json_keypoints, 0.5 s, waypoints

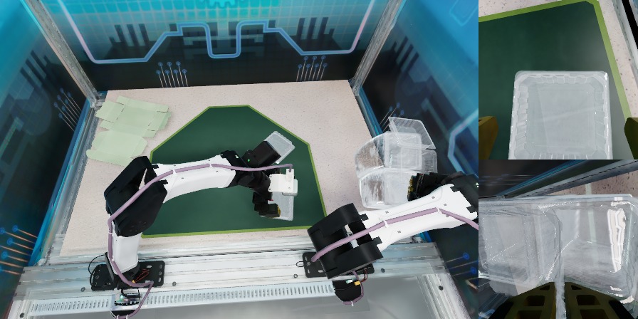R 143 -476 214, 66 -17 -74, -72 14 -68, 5. L 191 -145 79, -8 -60 -80, -98 19 -4, 92. Camera -136 -6 824, 53 -3 -85, -6 -100 0
{"right": {"points": [64.3, -455.4, 302.0, 152.0, -477.4, 222.2, 134.1, -473.9, 205.4]}, "left": {"points": [201.0, -73.4, 175.3, 136.4, -134.3, 76.9, 246.3, -155.5, 81.7]}}

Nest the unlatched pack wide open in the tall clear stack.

{"right": {"points": [37.9, -439.4, 279.1, 115.8, -470.6, 192.8, 100.1, -469.3, 180.5]}, "left": {"points": [201.0, -73.4, 175.3, 135.9, -134.2, 76.9, 246.8, -155.6, 81.7]}}
